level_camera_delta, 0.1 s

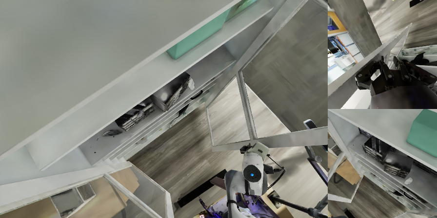R 530 1072 54, 46 79 39, -84 53 -8, 39. Camera 1124, 0 97 24, 100 0 0

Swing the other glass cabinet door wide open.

R530502511503496503501
